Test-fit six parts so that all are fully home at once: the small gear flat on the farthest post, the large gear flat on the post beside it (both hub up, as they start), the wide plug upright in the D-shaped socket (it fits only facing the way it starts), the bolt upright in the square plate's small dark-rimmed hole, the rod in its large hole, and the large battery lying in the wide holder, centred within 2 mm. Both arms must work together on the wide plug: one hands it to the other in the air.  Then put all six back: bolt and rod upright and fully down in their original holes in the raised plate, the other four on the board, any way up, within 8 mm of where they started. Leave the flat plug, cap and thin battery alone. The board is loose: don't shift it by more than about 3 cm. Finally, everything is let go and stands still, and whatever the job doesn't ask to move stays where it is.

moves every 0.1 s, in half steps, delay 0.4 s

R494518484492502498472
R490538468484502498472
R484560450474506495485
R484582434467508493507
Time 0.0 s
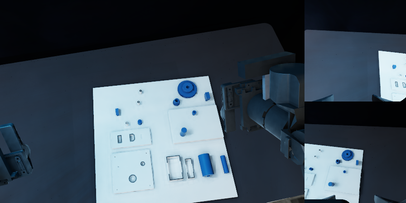C565 R549642311483571569597500525074 L429636284484564575598499522073

R490588429463510492500
R495592426461510492500
R495590426461512492500
R493596426461512492500
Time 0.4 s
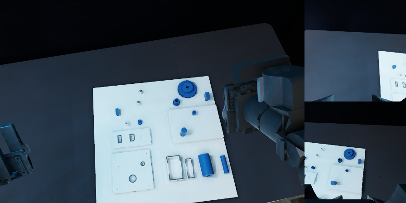C565 R546644308482573567597500525047 L429636284484564575598499522073

R491600423459512491500
R493604426457512489500
R493600432457512489500
R495592441466512489500
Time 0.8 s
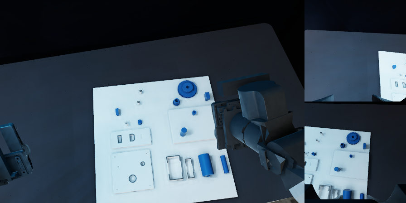C565 R543655299486583555597502523046 L429636284484564575598499522073

R499580450475510491500
R500568459483508493500
R499556471487506495500
R498542483493506496500
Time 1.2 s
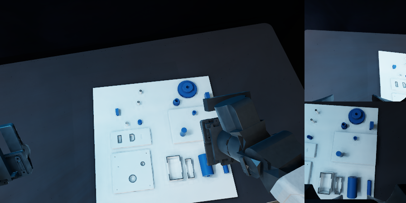C565 R540666291489590542598502520046 L429636284484564575598499522073

R498538493495506497500
R501538496495504497500
R503540497493504496500
R505542497493502496500
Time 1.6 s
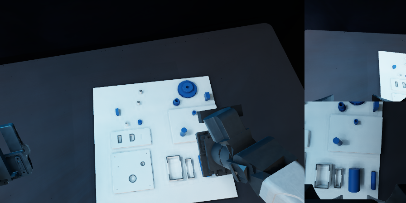C565 R540674285492593536598501518046 L429636284484564575598499522073

R505542497495502497500
R505540497495502497500
R504534493493502496500
R504528493493502496500
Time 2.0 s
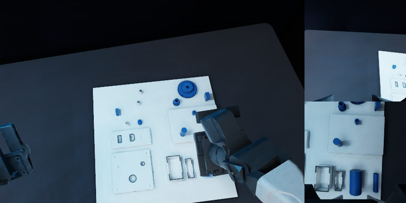C565 R539676286492593536598502517046 L429636284484564575598499522073

R506524491493502496500
R507524489493502496500
R507522489493502496500
R507522487493502496500
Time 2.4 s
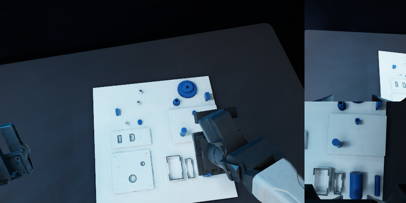C565 R538679287492593536598502517046 L429636284484564575598499522073

R507520489495502497500
R506514491
R503506497
hold
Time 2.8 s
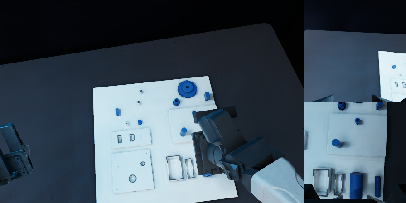C565 R538680287493593535598501517046 L429636284484564575598499522073

hold
hold
hold
hold
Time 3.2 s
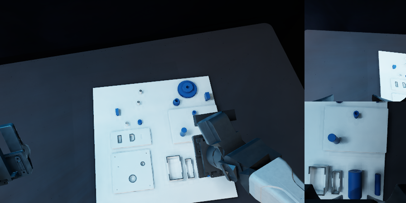C565 R539681286494594533599501517046 L429636284484564575598499522073

R498506506
R497512512
R498516516
R497518518
R498512514
R499512512
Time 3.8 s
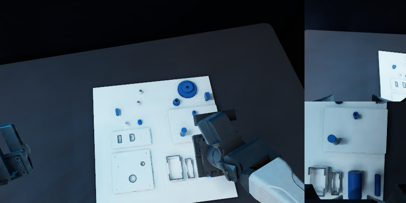C565 R539682286494594534599500516046 L429636284484564575598499522073

R499512510
R499514510
R500516508
R500516508
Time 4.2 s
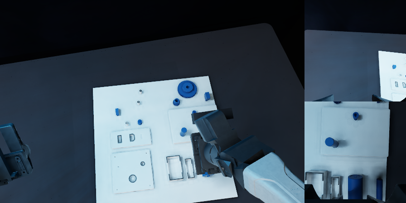C565 R538684288494594533599500516046 L429636284484564575598499522073

R500514506
R500508506
R501504504
R501500504
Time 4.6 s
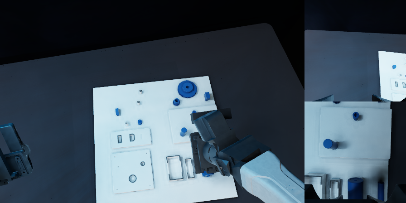C565 R538687289494594534599500515046 L429636284484564575598499522073

hold
hold
hold
hold
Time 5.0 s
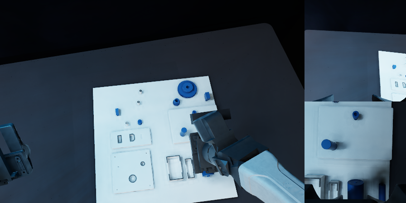C565 R538688289494594534599501515046 L429636284484564575598499522073

hold
R500502500500496500470
R498500499500496500470
R498500499500498500483
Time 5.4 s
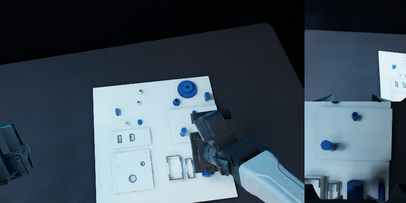C565 R538688289494594534599500515046 L429636284484564575598499522073

R500500500500500500489
R500500500500500500489
R500500500500500500489
R498486499500502500490
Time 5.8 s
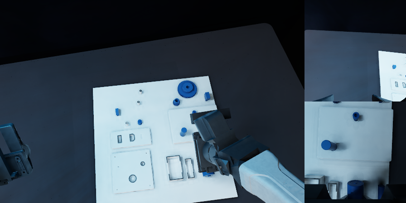C565 R539688289494594534599500517028 L429636284484564575598499522073

R499474498500504500490
R499454498
R498436499
R475420500
R453414496501506502490
R432432490499506502490
R422454484498508501490
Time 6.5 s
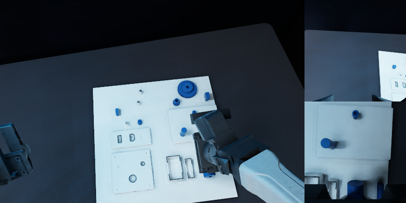C565 R539686289495595532599499517028 L429636284484564575598499522073

R432478482494512498490
R447500482491514496490
R458504487495514497490
R462502494499512498490
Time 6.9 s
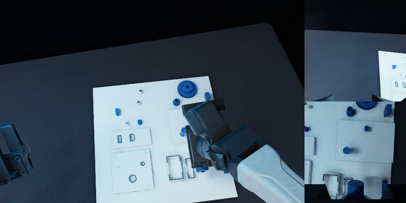C565 R528675290491593535598502519028 L429636284484564575598499522073

R468498498501510498490
R475492502502510501490
R484496504504508501490
R490500506504508501490
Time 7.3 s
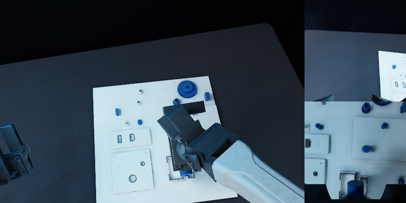C565 R520678287494595530599501517028 L429636284484564575598499522073

R490504506504506501490
R490510506504506501490
R491514504
R493516502
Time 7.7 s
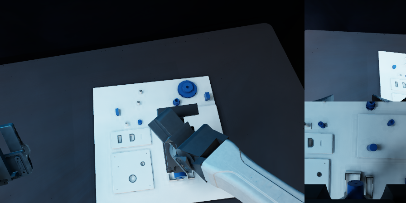C565 R518679287495595530599501515028 L429636284484564575598499522073

R496512501
R496506501
R495500503
R496498501
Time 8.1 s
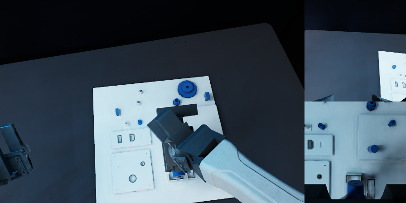C565 R517681287495595530599501514028 L429636284484564575598499522073

R496500501
R496500499
hold
hold
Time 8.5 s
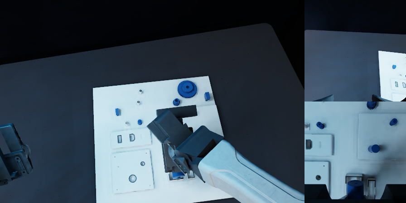C565 R517681287495595531599501514028 L429636284484564575598499522073

hold
hold
hold
hold
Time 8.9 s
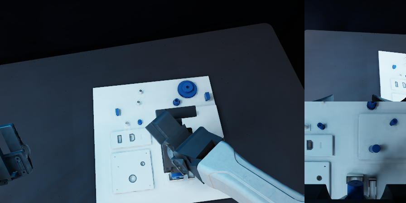C565 R517681287495595532599501512028 L429636284484564575598499522073

R499504502498498499490
R498508501
R498512501497496497490
R500514500
R500514500497496497490
R500512500497496497490
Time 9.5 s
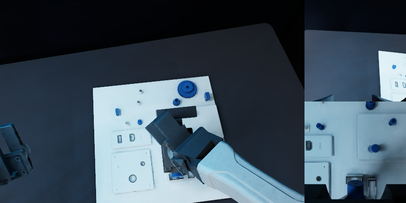C565 R517682287496595532599500512028 L429636284484564575598499522073

R500514500497498497490
R501514498495498497490
R501508498497496497490
R502504499
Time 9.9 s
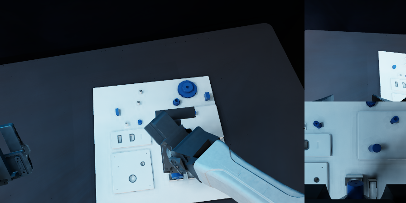C565 R517684287497595530599499512028 L429636284484564575598499522073

R503502497
hold
hold
R503502497
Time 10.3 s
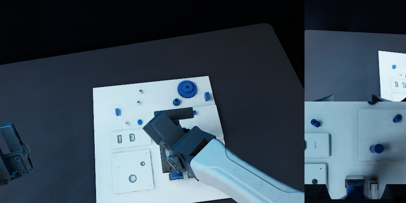C565 R517686287498596529599499512028 L429636284484564575598499522073

hold
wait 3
R500500500
R497500503499500502490
R497500505501502502490
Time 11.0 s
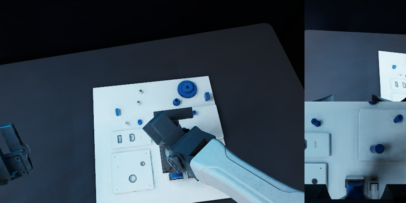C565 R517686287498596529599498513028 L429636284484564575598499522073

R494500507
R494502507505502505490
R494504507507502506490
R497506505508502508490
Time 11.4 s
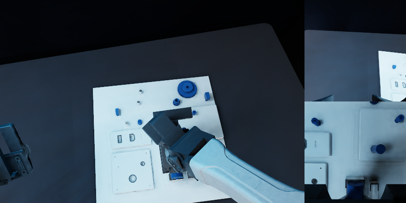C565 R517686287498596529599498514028 L429636284484564575598499522073

R497504505510502509490
R499506504508502508490
R499508504507502506490
R499506504505502503519
R499504502503502503519
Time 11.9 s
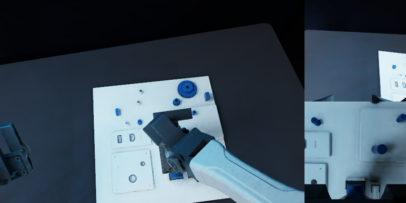C565 R516687287497595530599499514028 L429636284484564575598499522073

R498502501501502502515
R495498505
R492496506503502505500
R492496506503502505500
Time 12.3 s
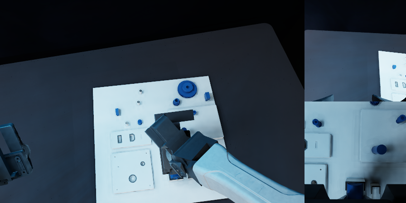C565 R517688287495595532599500514040 L429636284484564575598499522073

R494496507
R495482505
R498470501
R498452501
